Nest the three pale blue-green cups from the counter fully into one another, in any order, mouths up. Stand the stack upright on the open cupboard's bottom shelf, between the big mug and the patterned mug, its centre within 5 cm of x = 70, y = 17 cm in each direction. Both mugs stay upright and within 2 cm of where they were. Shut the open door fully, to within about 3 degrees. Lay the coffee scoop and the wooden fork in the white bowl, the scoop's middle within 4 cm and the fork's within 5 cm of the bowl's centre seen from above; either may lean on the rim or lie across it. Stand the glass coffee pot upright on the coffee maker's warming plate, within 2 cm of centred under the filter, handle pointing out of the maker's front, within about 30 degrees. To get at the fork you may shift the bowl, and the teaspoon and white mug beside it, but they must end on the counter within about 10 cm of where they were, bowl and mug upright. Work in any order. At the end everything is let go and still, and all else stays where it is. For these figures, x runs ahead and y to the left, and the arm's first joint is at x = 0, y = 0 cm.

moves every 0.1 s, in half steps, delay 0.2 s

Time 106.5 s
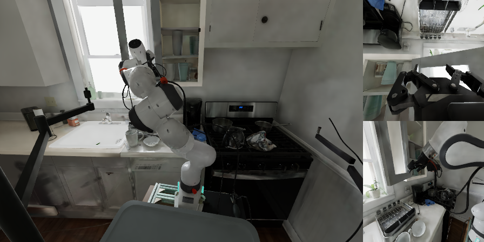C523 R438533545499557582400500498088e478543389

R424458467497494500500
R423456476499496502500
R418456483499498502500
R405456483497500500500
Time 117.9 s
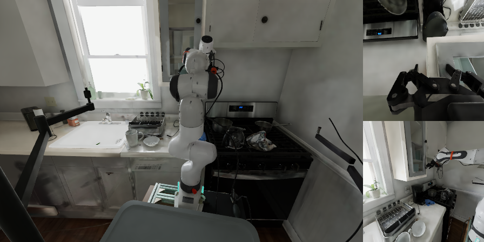C523 R544526580505560580400497508088e516528419

R476510525496498495500
R476510522496498495500
R478510519
R486506515
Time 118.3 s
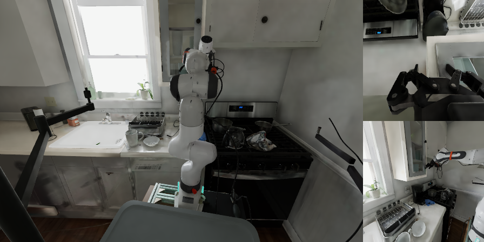C523 R543526582505560580400498507088e516529420

R495502506
R502500501
hold
hold
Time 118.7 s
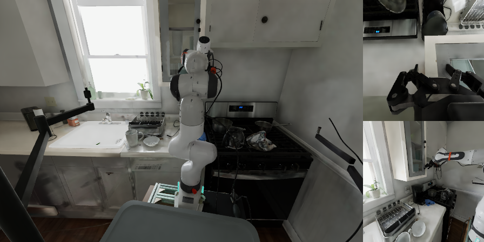C523 R541528584505561579400500506088e516529421

R501508476
R500514450
R499524422
R499534396
R498540378
R495558378497494498500
R491574383494490498500
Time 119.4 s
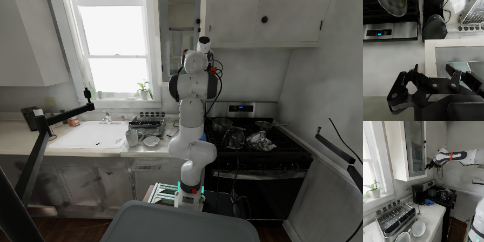C523 R541529579506562578400500508088e515529417

R488588393492484497500
R484602415489478494491
R481610435486474492491
R479614451484472491494
